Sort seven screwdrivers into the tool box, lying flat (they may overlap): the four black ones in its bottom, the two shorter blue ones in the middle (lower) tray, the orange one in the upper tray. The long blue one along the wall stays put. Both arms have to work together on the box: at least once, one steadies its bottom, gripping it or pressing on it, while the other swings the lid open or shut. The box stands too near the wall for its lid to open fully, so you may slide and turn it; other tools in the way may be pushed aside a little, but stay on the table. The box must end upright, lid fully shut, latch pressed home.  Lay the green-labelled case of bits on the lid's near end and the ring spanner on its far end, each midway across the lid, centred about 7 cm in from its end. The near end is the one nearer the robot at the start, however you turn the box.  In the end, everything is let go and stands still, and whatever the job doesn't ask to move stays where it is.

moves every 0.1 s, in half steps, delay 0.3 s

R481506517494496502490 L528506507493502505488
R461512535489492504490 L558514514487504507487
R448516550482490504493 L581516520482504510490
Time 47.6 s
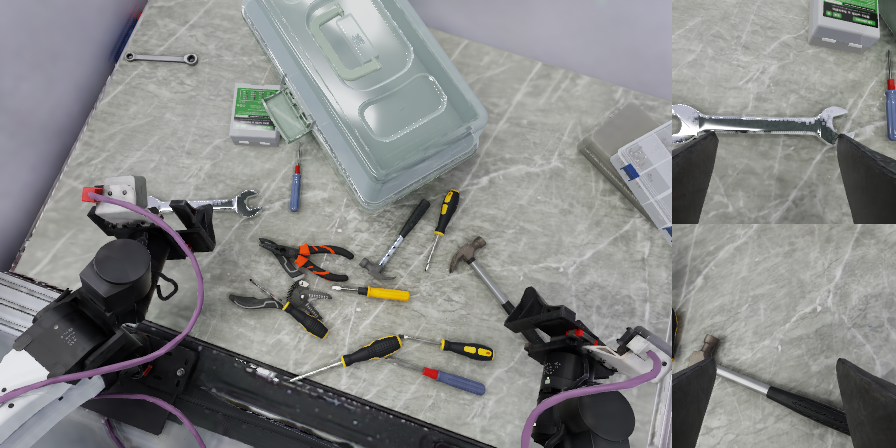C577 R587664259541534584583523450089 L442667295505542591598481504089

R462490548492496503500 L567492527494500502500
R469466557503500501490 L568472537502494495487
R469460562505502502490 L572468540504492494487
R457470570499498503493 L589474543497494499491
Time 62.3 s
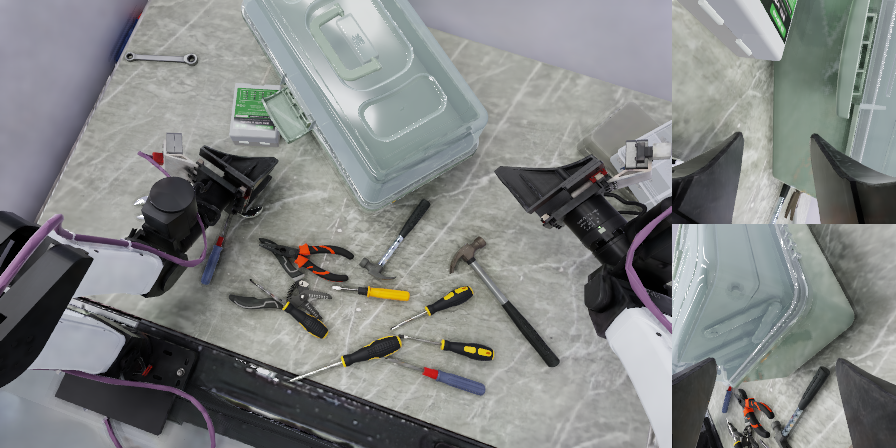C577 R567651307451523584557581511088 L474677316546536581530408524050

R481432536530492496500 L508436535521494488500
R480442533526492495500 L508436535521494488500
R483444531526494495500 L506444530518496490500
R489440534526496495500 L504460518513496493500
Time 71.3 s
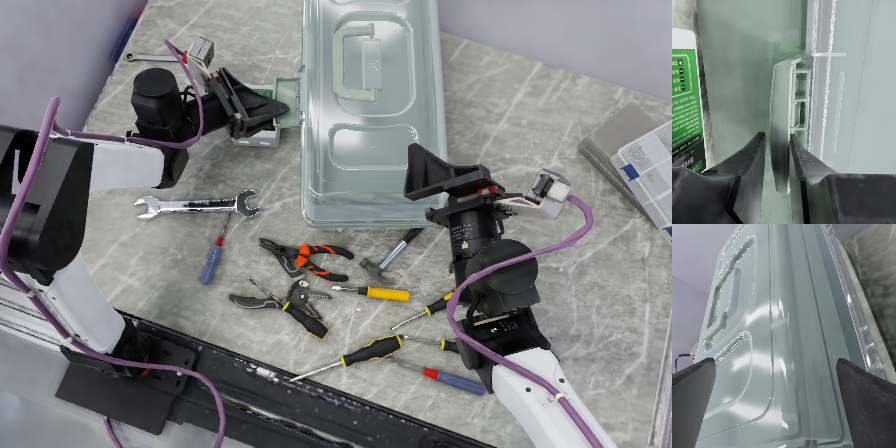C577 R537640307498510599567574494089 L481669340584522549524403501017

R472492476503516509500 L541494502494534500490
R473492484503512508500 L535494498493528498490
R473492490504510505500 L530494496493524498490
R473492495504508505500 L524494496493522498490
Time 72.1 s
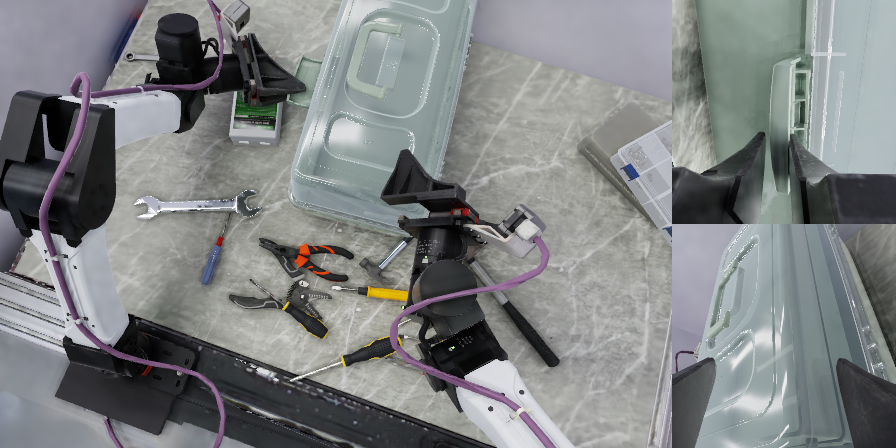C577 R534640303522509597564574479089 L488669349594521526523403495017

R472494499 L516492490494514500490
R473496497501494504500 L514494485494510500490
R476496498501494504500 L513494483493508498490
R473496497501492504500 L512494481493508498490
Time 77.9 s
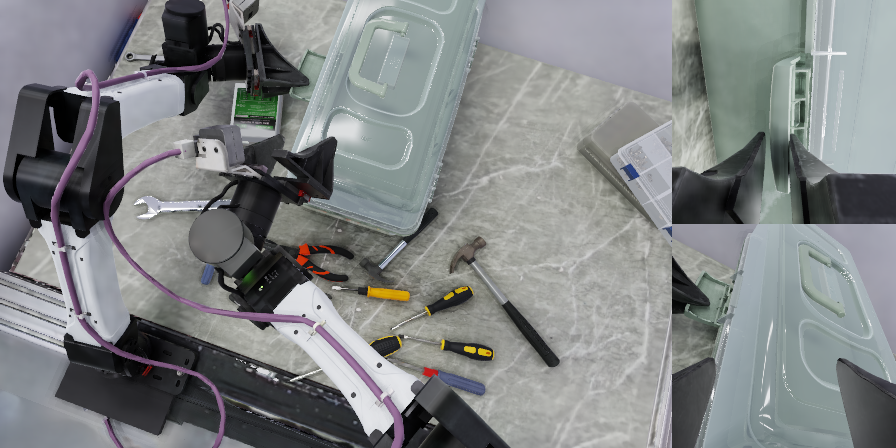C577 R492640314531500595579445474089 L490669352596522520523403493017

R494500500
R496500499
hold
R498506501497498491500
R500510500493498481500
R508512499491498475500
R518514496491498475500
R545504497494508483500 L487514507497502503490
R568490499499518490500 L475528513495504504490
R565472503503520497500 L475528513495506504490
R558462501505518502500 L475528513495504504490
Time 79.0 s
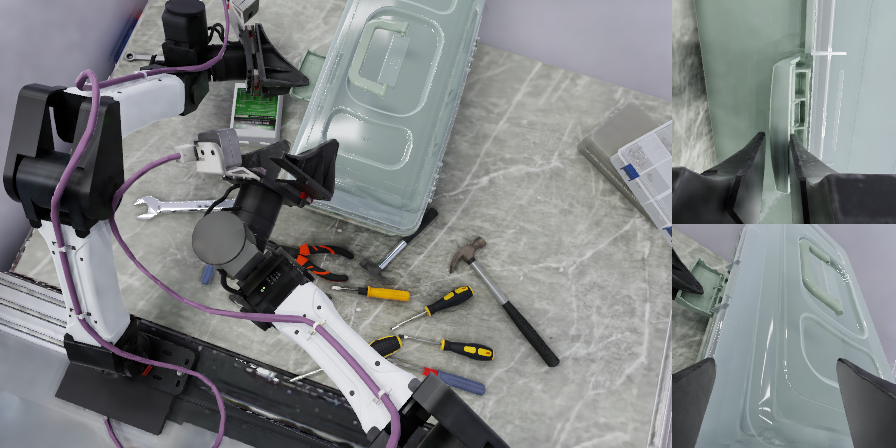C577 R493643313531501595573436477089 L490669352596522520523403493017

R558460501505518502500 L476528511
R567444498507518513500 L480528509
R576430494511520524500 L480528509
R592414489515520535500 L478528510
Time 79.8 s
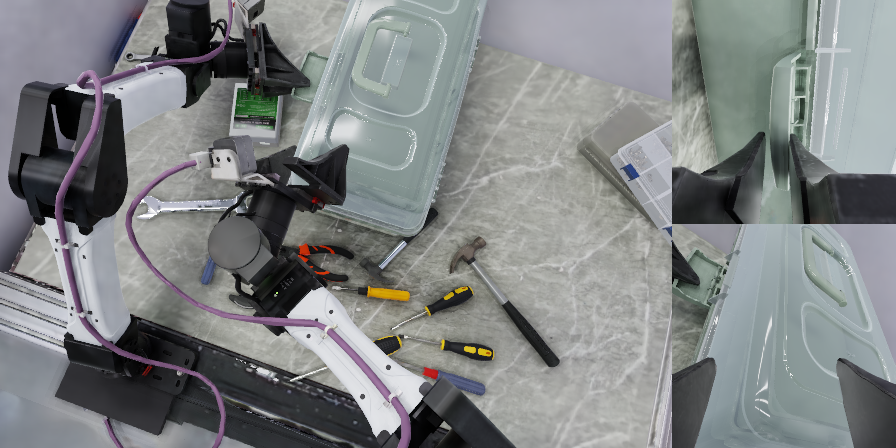C577 R497643312529502596577440478089 L490669351597522513523403494017

R618422480515526541500 L477524519500490506490
R628430472513524544500 L477524519500488506490
R642430465513524548500 L479524518500488506490
R650436462512526547500 L479524520500488506490
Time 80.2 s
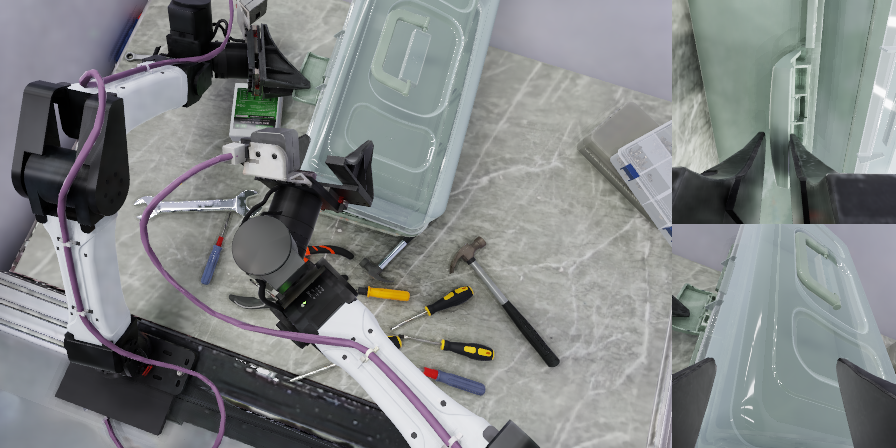C577 R503633310528502596588461475089 L491669350597521511522403494017

R651456459508526546500 L481522519500486506490
R649478460505526543500 L483520519500486506490
R645502459500524542500 L485518518502484506490
R644518458498522541500 L487516517502484506490
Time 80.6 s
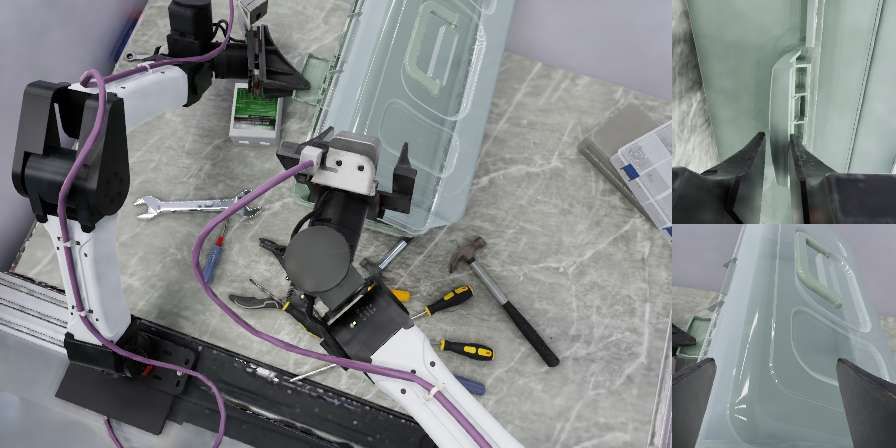C577 R515622307527501596596490473089 L491669350597521510521402494017

R643538454495520540500 L490514514502484506490
R638554451491518539500 L493514515502484506490
R627566451490516538500 L494512513502482506490
R610578452488512538500 L496508512504484505490
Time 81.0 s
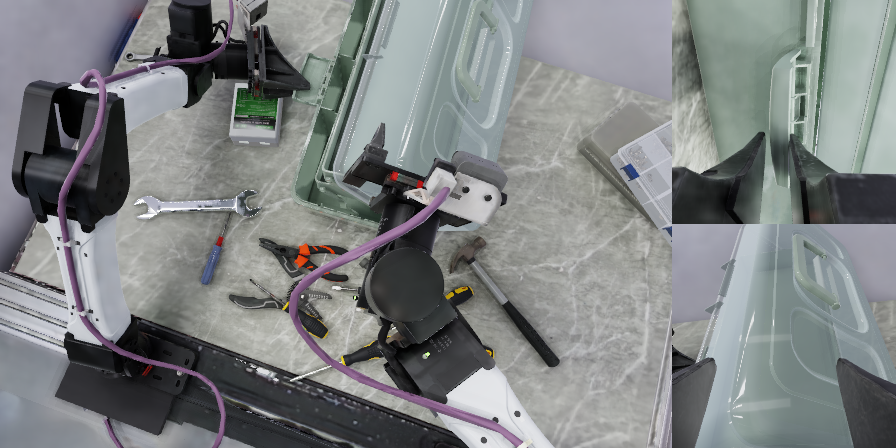C577 R529615302528500596594522473089 L491669350597520510521402494017

R597588455486506539500 L497506510504484505490
R582592456486502539500 L499504509505484507490
R570594458488496538500 L501504508505484507490
R557594458489492540500 L501502508503484508490
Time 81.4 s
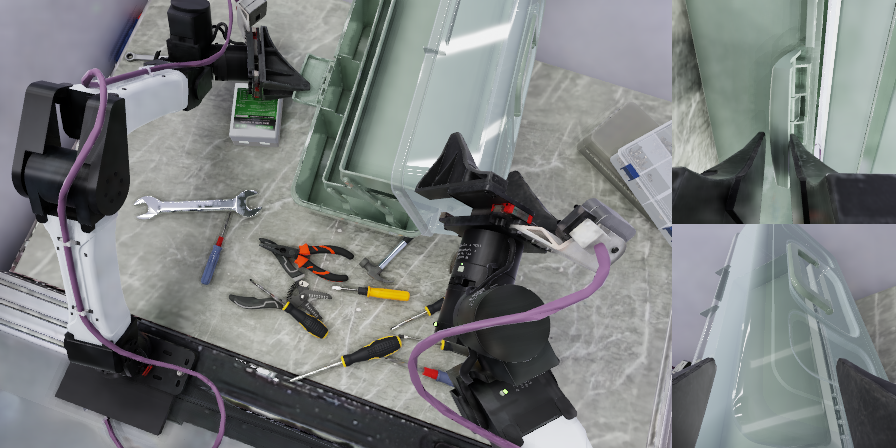C577 R548612297533498594582550472089 L491670349598519511520402494017

R552592460492488543500 L501502508503484508490
R544588463494486544500 L501502508503486508490
R542582464499482545500 L501502508503486508490
R542576464501478546500 L501502508503486508490
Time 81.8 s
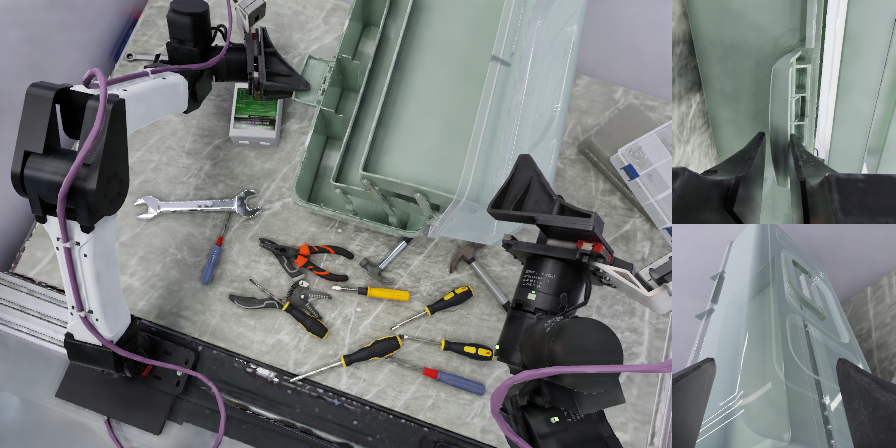C577 R564615291539498592566570474089 L491670349597519512520402494017

R519560474500478536500 L501502508503486508490
R512558479503476537500 L501502510502488506490
R507552483508476540500 L503502509502490506490
R509550484509476537500 L503502509501492504490
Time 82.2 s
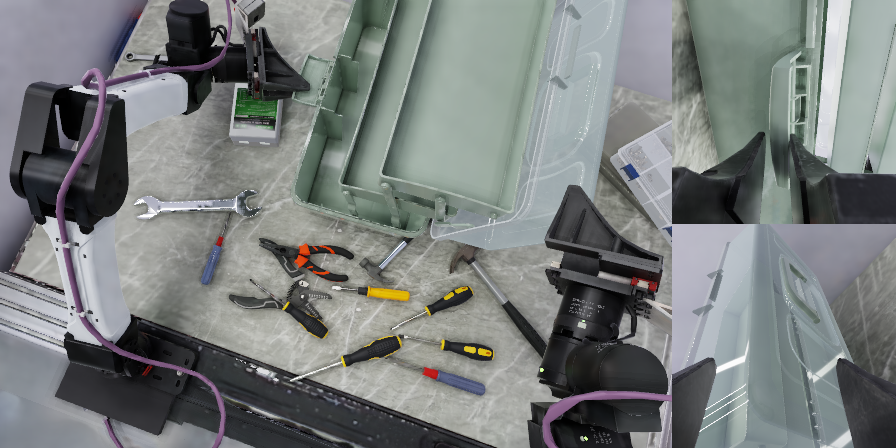C577 R578624284541502591549584476089 L490670349597519513520402494017

R512560487508478540500 L503502509501494504490
R511556494510480541500 L503502508
R506548500513480538500 L503502508
R506550504516482539500 L503502508
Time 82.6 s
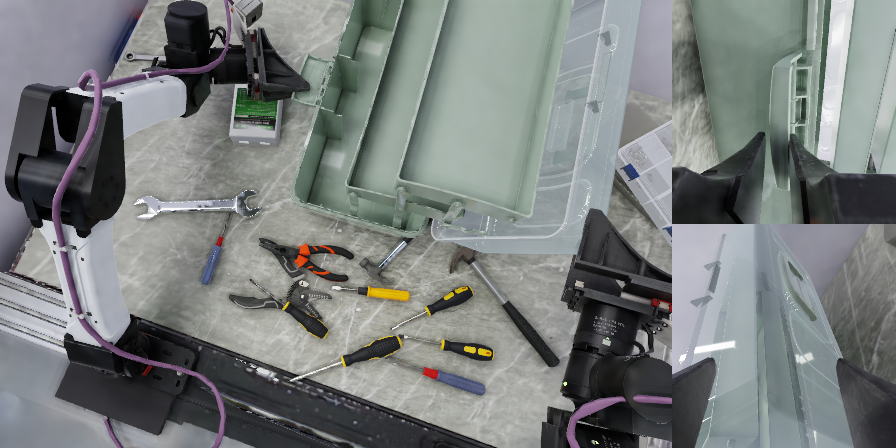C577 R586634280539508592533592478089 L490670349596521516522403494017

R501544508518484540500 L502502506
R496530512522484537500 L502502506
R492530513522486537500 L503502503
R491526516522488539500
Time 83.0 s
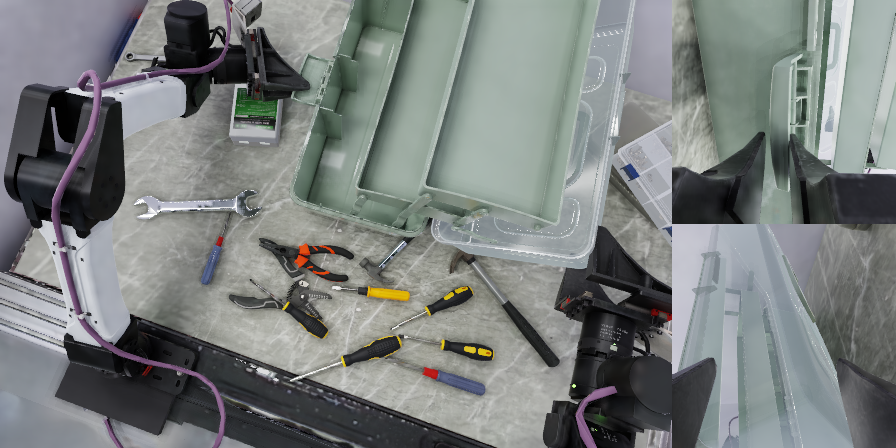C577 R593649278538517591512597477089 L490670350596521518523403494017

R489506517523490530500
R488500515523492528500
R488484513524494521500
R490480514526494519500
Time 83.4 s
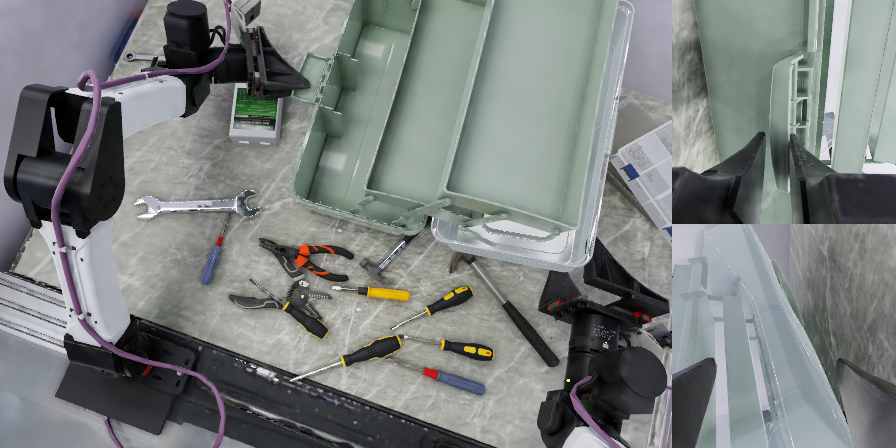C577 R596664278535527590490596475089 L490670351596522519523403494017

R494480513522496515500
R496472514523496511500
R497464516522498507500 L504498499
R500462517520498503500 L504498499
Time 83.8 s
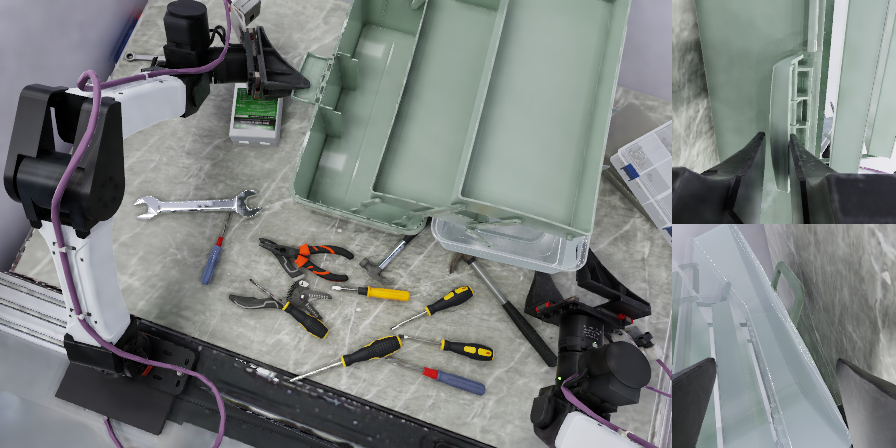C577 R596672277532533589475593475089 L490670351596522519523403494017

R500462517518498502500 L504496499
R500466517517498500500 L502494499
R500474517513498502500 L502492499501502497490
R499482515510498503500 L503490501
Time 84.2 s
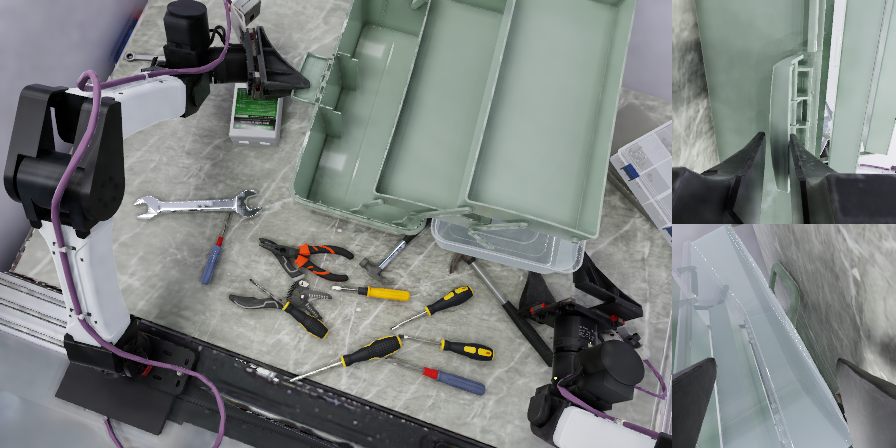C577 R595675277531535589468591475089 L490670351596522519524403494017

R498484513509498501500 L504490499
R499480515508498499500 L504490499
R501478515510498499500 L504490499
R501476515510498499500 L502490499
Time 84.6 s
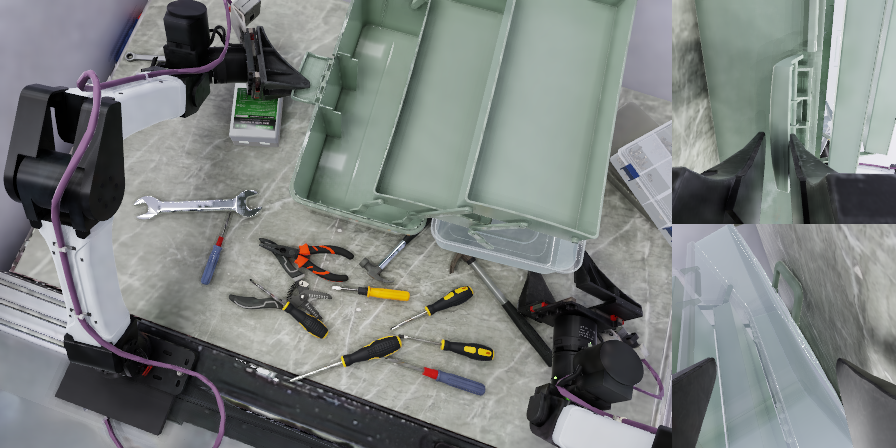C577 R595675277530534589466591477089 L490670351596522519524403494017

R501476515510498499500 L503492501
R501478515509498497500 L503492501
R500478513508498497500 L504492499
R500482513508498497500 L503492501
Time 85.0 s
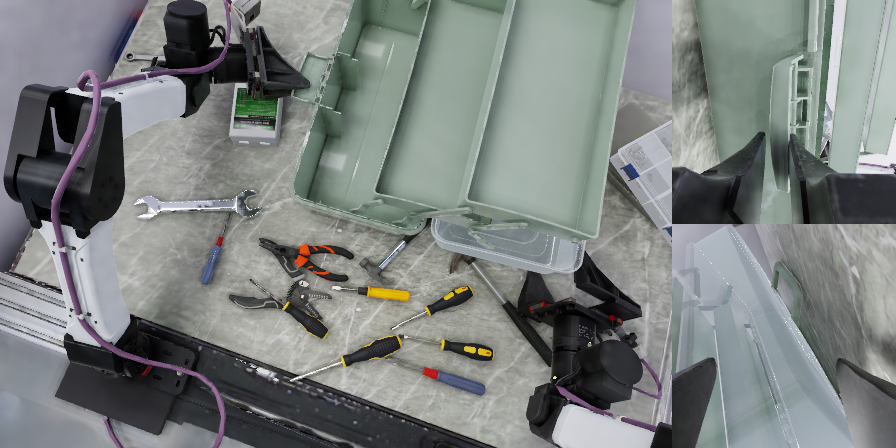C577 R595675277530534589465591477089 L490670351596522519524403494017

R500486511 L503492501
R499488509 L501492502
R498492505 L501492502
R498492505 L501492502
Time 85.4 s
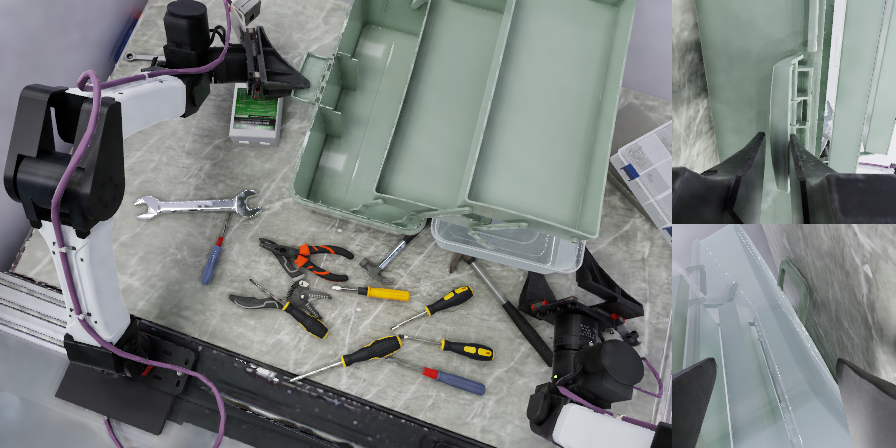C577 R595674278530532590465591479089 L490670351596522519524403494017

R498492505 L502492499
R499492504 L502492499
R499492504 L501494497
R501492504 L501494497
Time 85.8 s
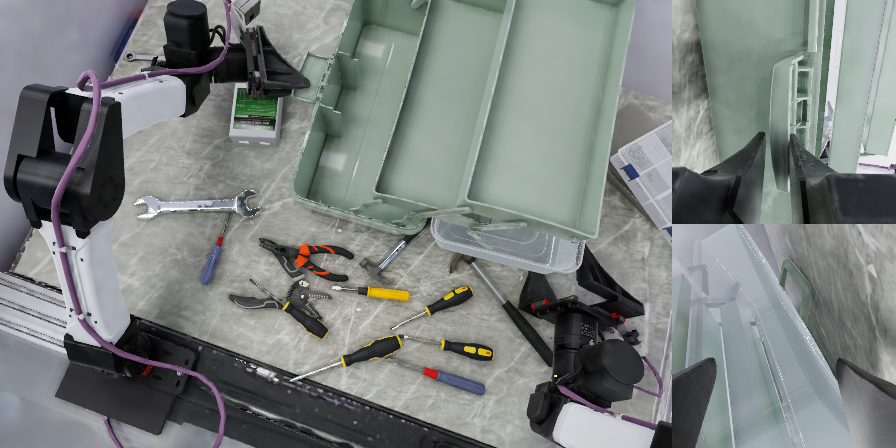C577 R595674278530532590465591479089 L490670351595522520524403494017

R501492504 L501494497
R501492504 L501494497
R501492504 L501494497
R501492502 L501494497
R501492502 L501494497
R501492502 L501494497
R501492502 L501494497
R501492502 L501494497
R501492502 L501494497
R526486491 L501494497502502499528
R555480481 L501494497502502499528
R562478476503498497500 L499496498502502499526
R552478473503494490500 L471502483
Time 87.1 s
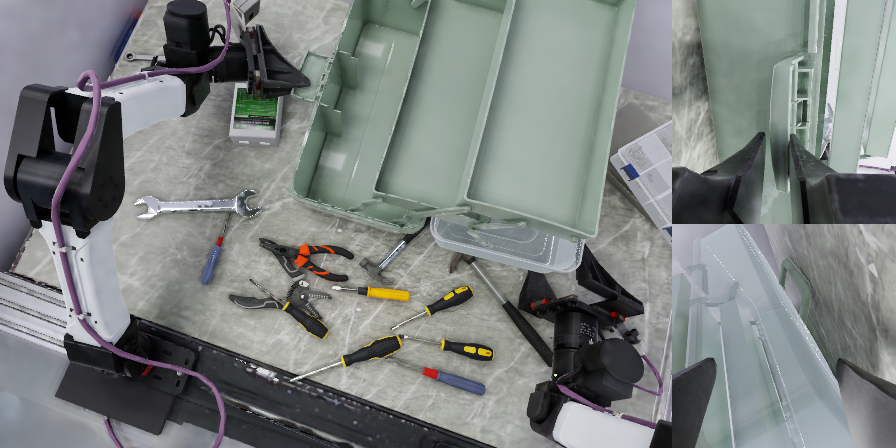C577 R595674279530532590465591479089 L490670352595522520524403494017

R527478475505488483500 L441504470497502503500
R513480476507484478500 L418500459499502504500
R510484480507488483500 L424498465
R505484479506488481495 L448492442510504509500
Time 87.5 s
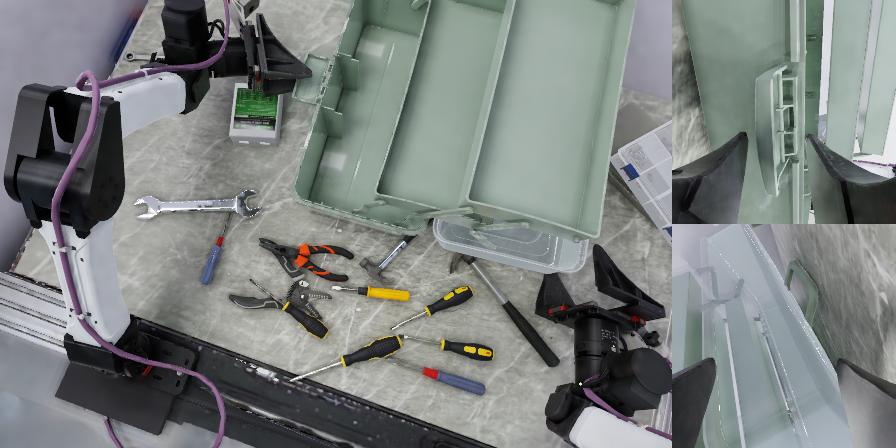C577 R601672277525530592468592479089 L490667352596520520522403491044

R502486476506486481495 L478496414517508513500
R501486474507482478500 L492506386519512517500
R497500473501484485500 L498506403518512515500
R490512472498484488500 L498508410521510516500
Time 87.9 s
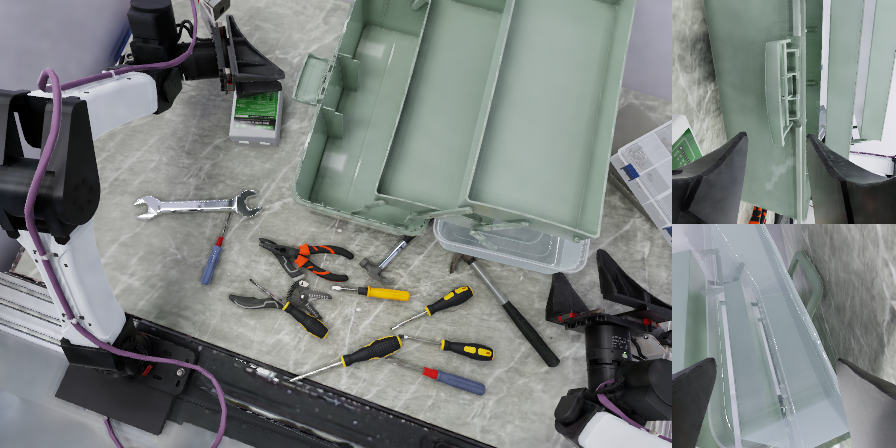C577 R602668275519524595479596481087 L479666349595520522523403489044

R487518470496482489500 L495514406521510518500
R488520466495482487500 L491520391522510520500
R491526469493486492500 L493518409517506519500
R490528472491484493495 L493518413522506520500
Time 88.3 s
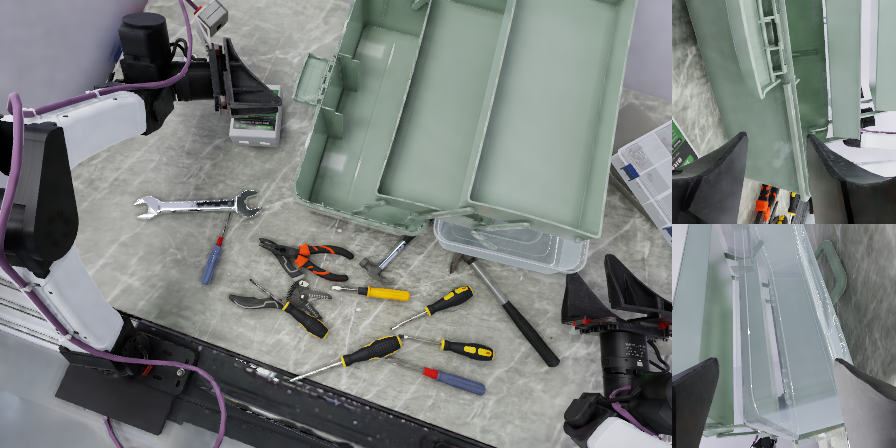C577 R602663273512513598493599487085 L479663337596522519527406477044

R488528472491484493495 L492524412521504522500
R489526470492482490500 L489532396521504524500
R490530472490486495500 L490530412516504522500
R487530470490486495500 L493530413519504523500
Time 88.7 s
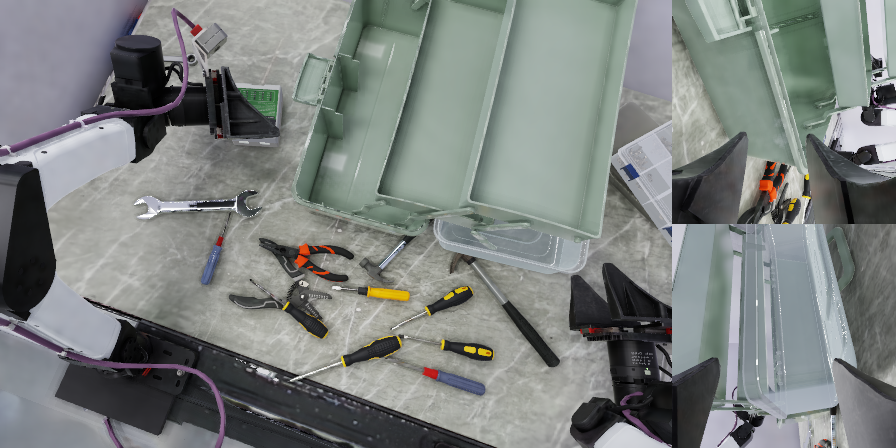C577 R601660271504509600505599491082 L479660324595525517529412464044

R486528471492484494500 L495534413519504525500
R485528469492482494500 L497544395518504528500
R486530473491486499500 L497540412515504524500
R484532474489486500495 L499540418517502524500
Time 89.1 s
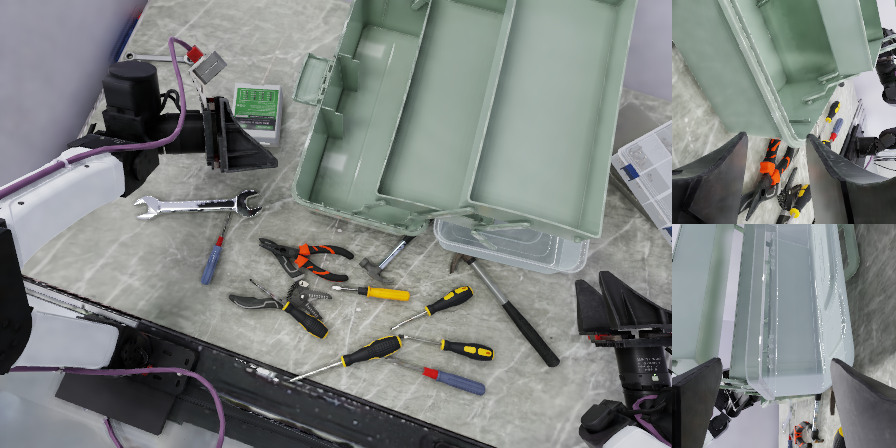C577 R600659268495506600517598495080 L479659312594528517533419451044

R482534472489484500495 L501548419518502526500
R482532472490482497500 L504556403518502528500
R485532476490488501500 L502550421515502524500
R481534477490488501500 L504550428518500526500
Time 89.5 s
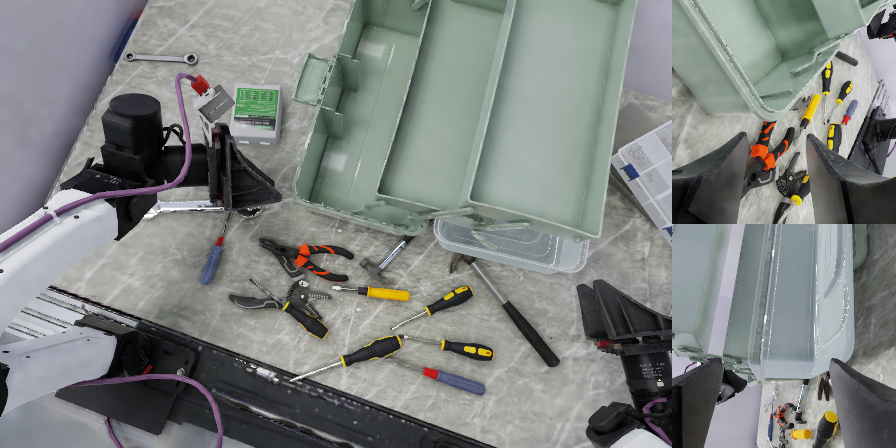C577 R598659266485504599528596501077 L481658299593531517535428440044

R479534476490486501500 L508558432518498526500
R478534474491484499500 L514566419519498529500
R483532476491488503500 L508558433516496526500
R479534476491488503495 L509554448519492525500
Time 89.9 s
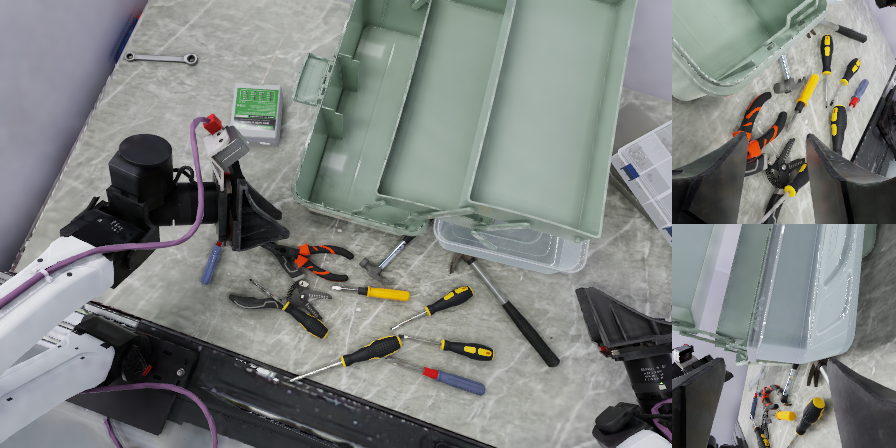C577 R596659264476503597538592506075 L485659286592535516535438430044

R477536476489486504495 L511558454520490527500
R474536475490484501500 L517568441523490528500
R477534478489488504500 L511562454519490525500
R472536476489488504500 L509558465521486524500
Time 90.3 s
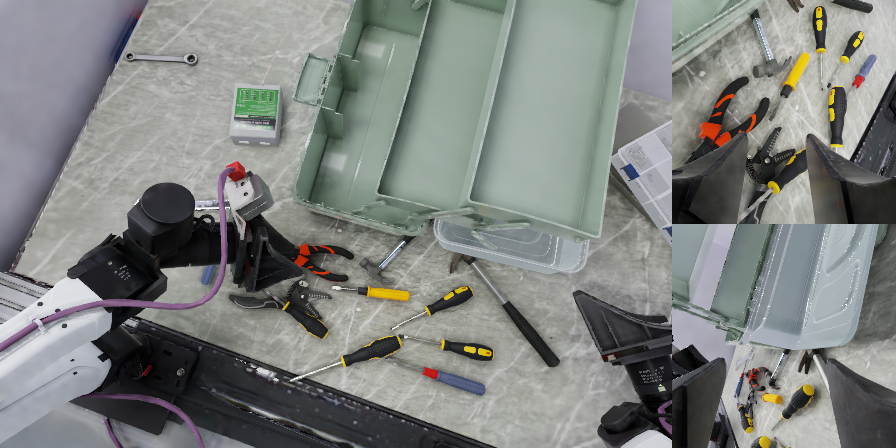C577 R593659263467503594546588513073 L490661273591538515534449421044

R468540475487486507500 L511556471526484525500
R465540472487484505500 L519558457530486525500
R469538473486486507500 L511556466526488525500
R462538471486484507495 L508558476528484524500
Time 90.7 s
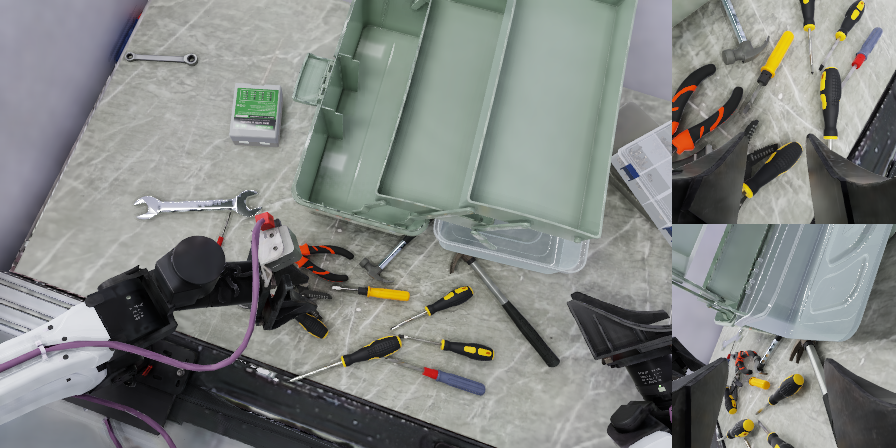C577 R592660261459504591554581521071 L496664261589543514533459415044

R452542466484482510495 L510552481530482524500
R442544461484480510500 L522546467535486522500
R439540460483480512500 L520534474529488517500
R429538455484474508500 L526522484533484514500
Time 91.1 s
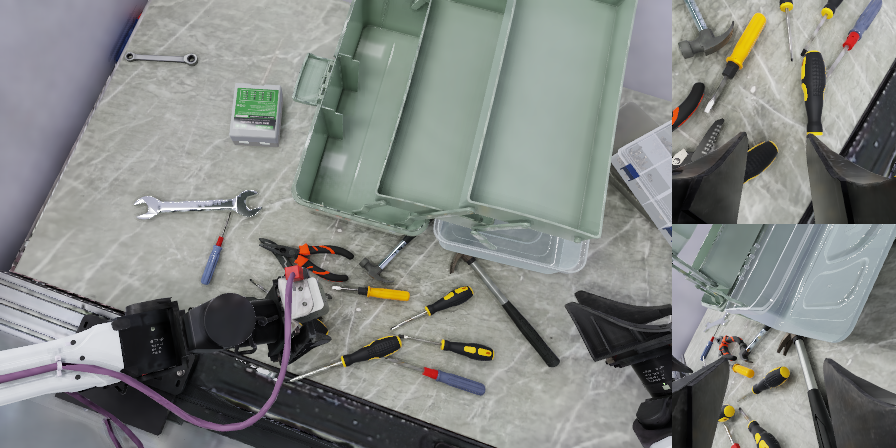C577 R592661261454506588562573527068 L501669250586548515532471410044

R421540451485470505500 L530516483534484511500
R420536448483470506500 L526516484534486511500
R412534444485464499495 L518520485529488511500
R407530440487458492495 L510518503527486510500
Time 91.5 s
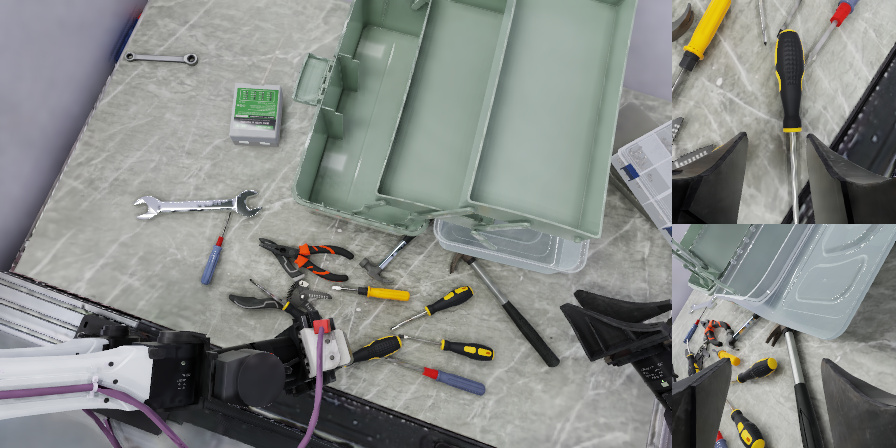C577 R592663261449510585567566533066 L506674239583553518530484406044

R403528435486452486494 L501514521522484507500
R401526429487448481500 L495512523519486506500
R399522425485448482500 L488512526515488505500
R405518423483450483500 L488514526513488506500
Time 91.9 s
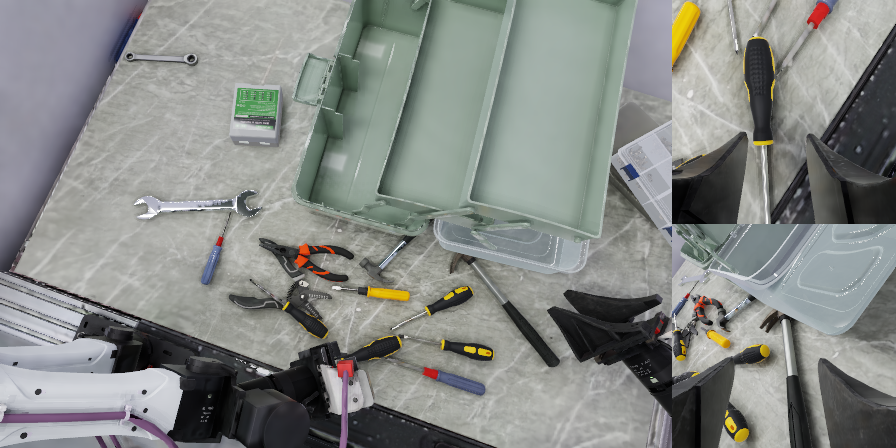C577 R588666261441513580570557543061 L511675233581554521529494405044

R412516425482454485495 L488514526513488506500
R419514427482456485495 L489514523513490506500
R423508427481458483494 L488514521511492507500
R425506425481460483500 L491510516508494506500
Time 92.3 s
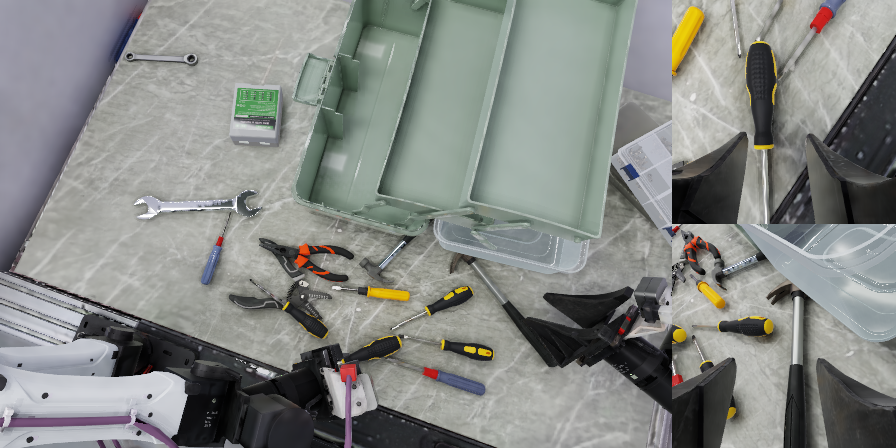C577 R580670257429524566569538561059 L511675233581553524531496405044

R423508421479460482500 L491508512506496504500
R422514417477462483500 L492508507504498505500
R422522411473462484495 L492508503
R426528410472462482495 L494508500
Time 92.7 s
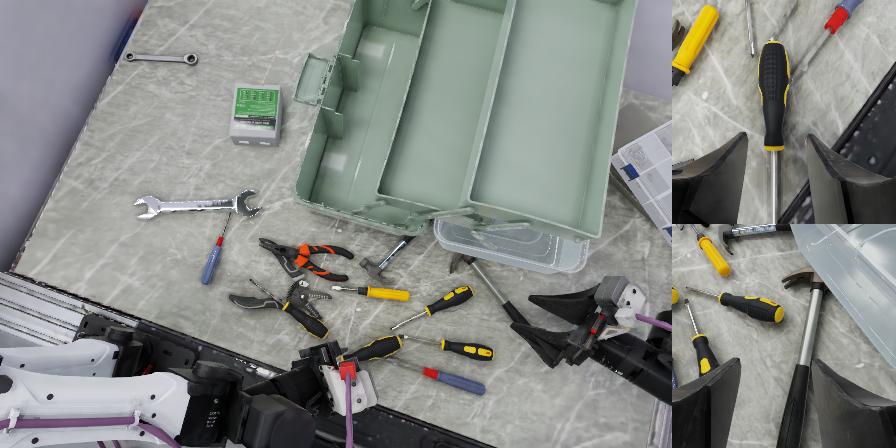C577 R575672256423535553562519576052 L511676235580553529535499406044

R430530410474462480494 L496506499
R431532408473464478500 L497504499
R435532406473466478500
R444532407470472481500
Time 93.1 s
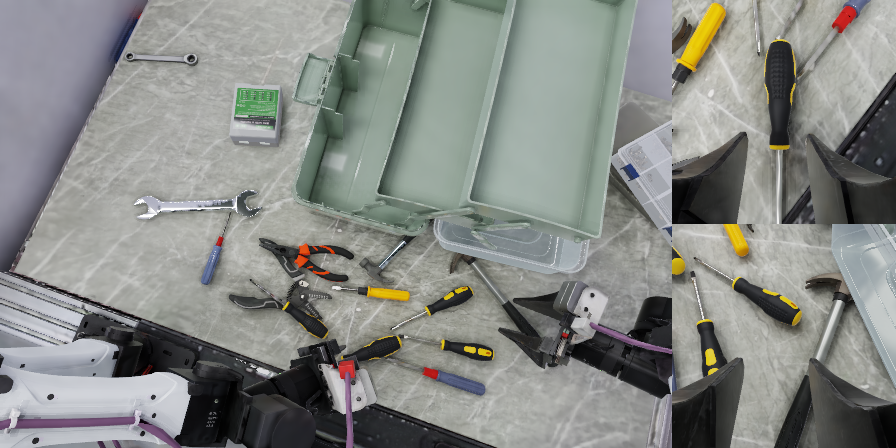C577 R568672254422548541549504587048 L510676236579554531536501407044

R453534409467478486500
R464536411464488494500
R465536408463490496495
R465536408462488494495
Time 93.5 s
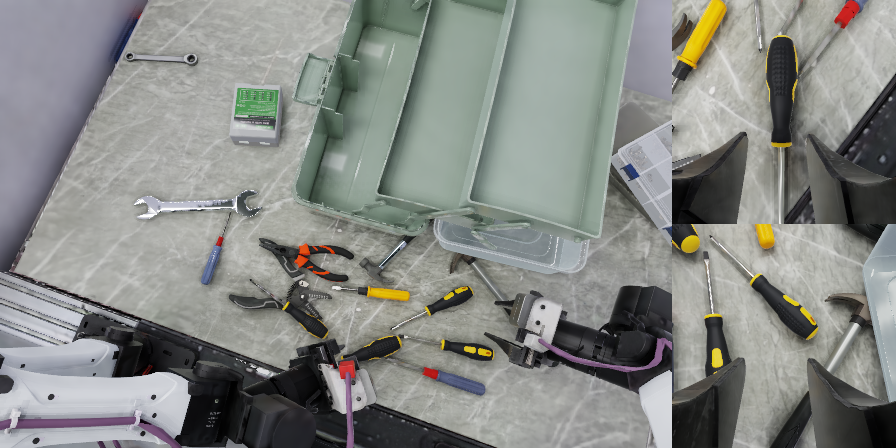C577 R562673252426559531532491594046 L510677236578555531536502407044

R461534408463486492500
R460534406465486491500
R469536407462492494500
R476536409460498499500
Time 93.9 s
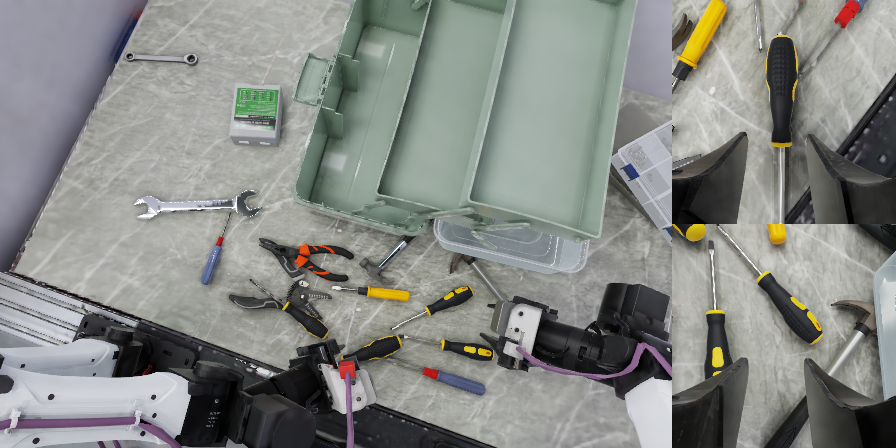C577 R560674251429565527524486596041 L510677236578555531535502407044

R483536410456502503500
R483536410455504505500
R481534409456504507500
R481534409456504507500
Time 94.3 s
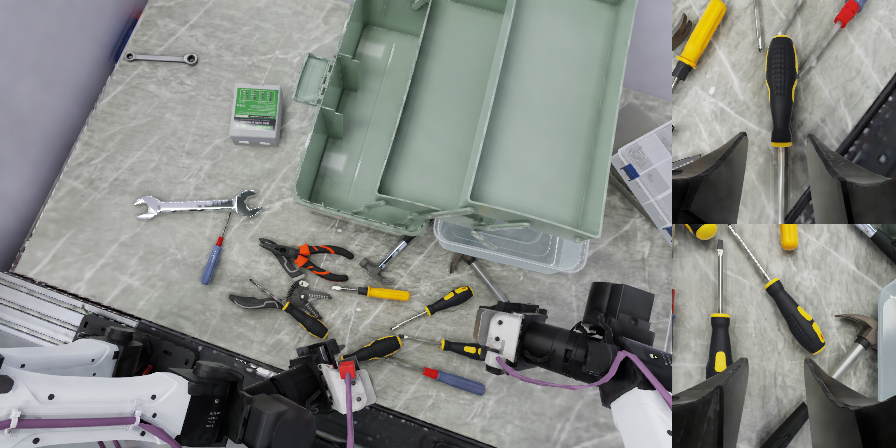C577 R558674251432569525517482597041 L510677236578555530535502406044

R481528417458502508500
R484516431467502508500
R486506448473500507500
R487504458479500507500
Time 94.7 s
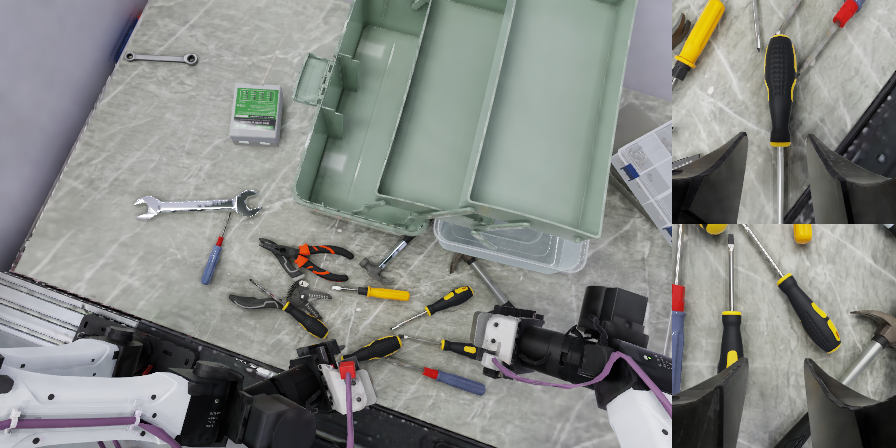C577 R558677247432570522518487597041 L510677236578555530535501406044

R491500469483500506500
R493500479489500504500
R495500487492500503500
R498500494
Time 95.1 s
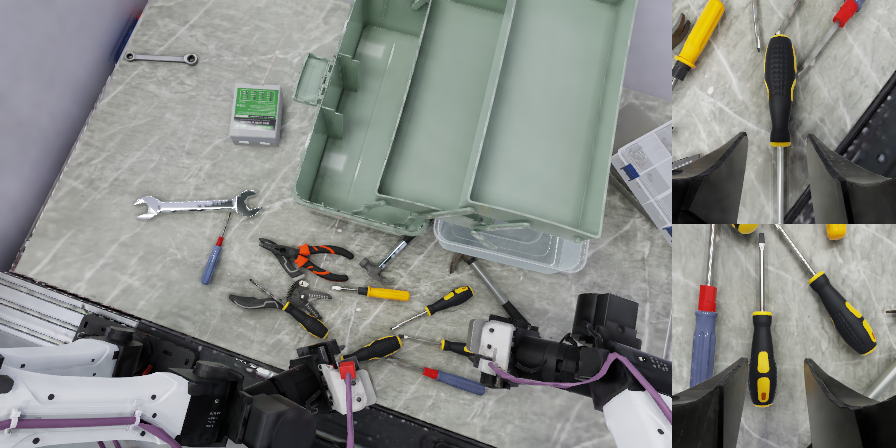C577 R556678242431571516519496598041 L510677236578555530535501406044

hold
hold
hold
R501500504
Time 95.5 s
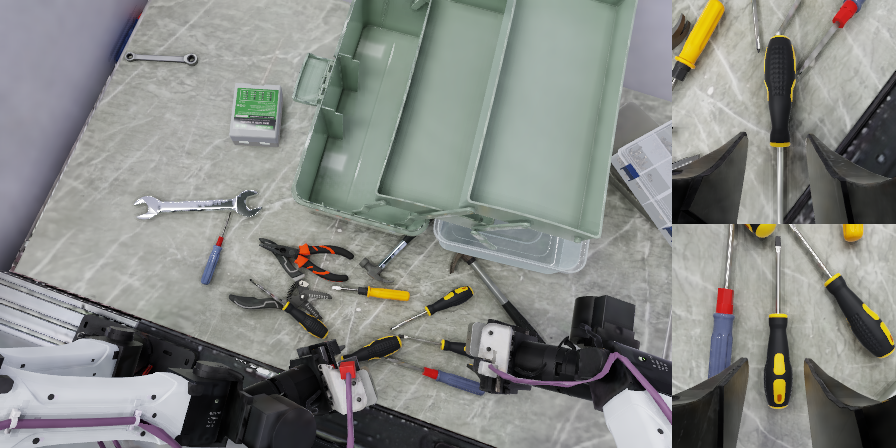C577 R556678239430571513519501598041 L510677236578555530535501406044

R501500504
R501500504
R501500504
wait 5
R495518504
R489534506502502499500
R484544503
R481542507
R488530513
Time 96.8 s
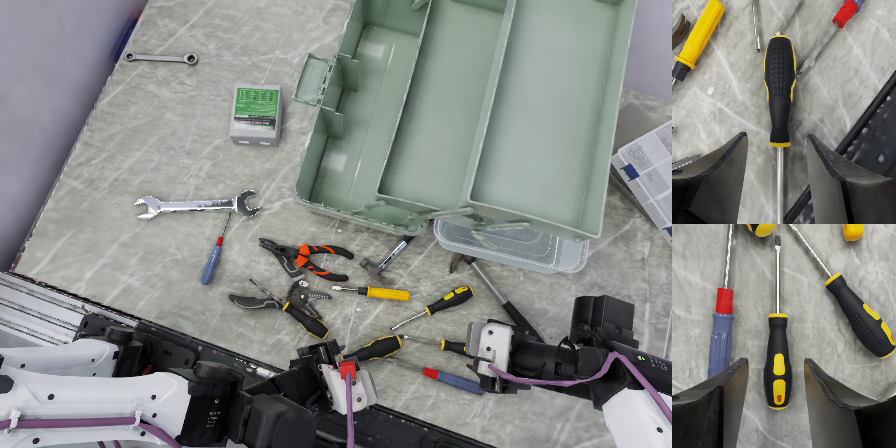C577 R556679239430571513519501598041 L510677236578555530535501406044

R490522514
R489518512
R488518508
R487518507
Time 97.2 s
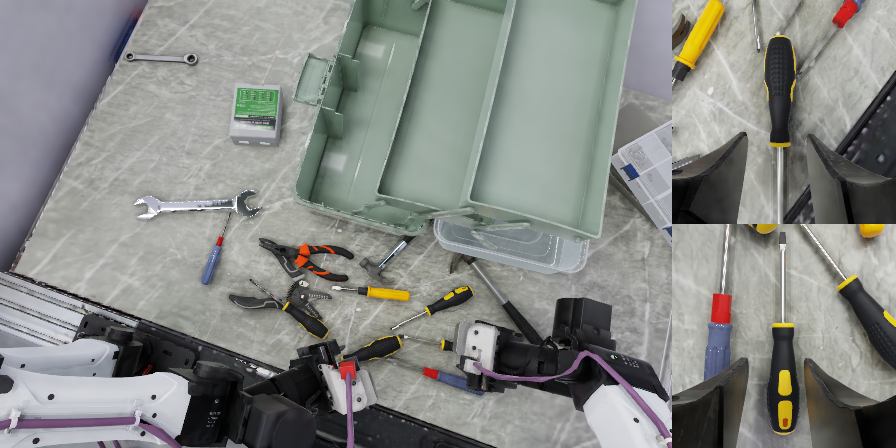C577 R553685239431571513519502598041 L510677236578555530535501406044

R487518507
R489518506
R491512505
R493506505
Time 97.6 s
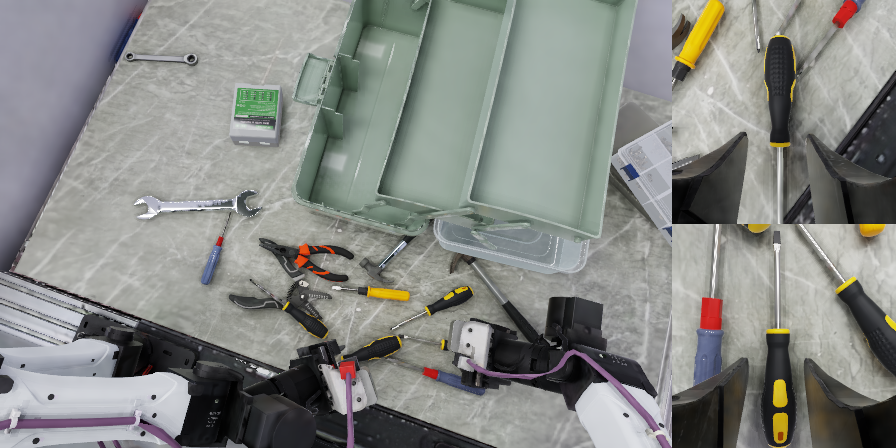C577 R553688240431571513520501598041 L510677236578555530535501406044

R493502505
R492502503
R492502503
R492502503
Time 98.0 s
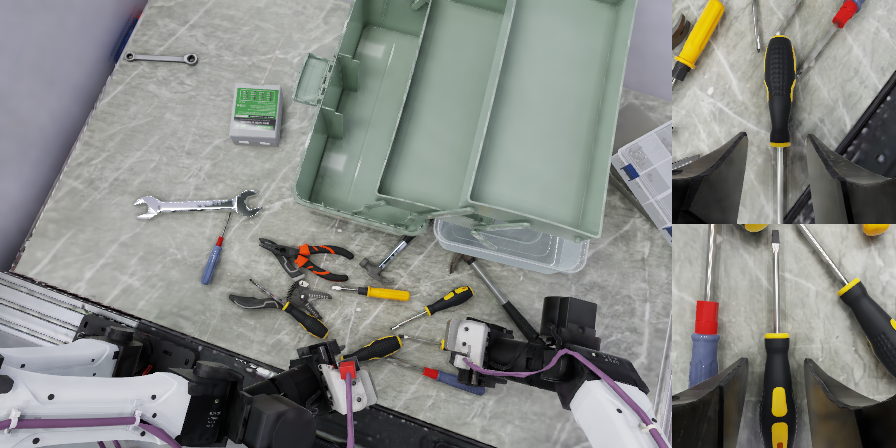C577 R552689240431571513520501598041 L510677236578555530535501406044

R492502503
R492502503
R492502503501500502460
R492502503501500502460
R494502500501500502474
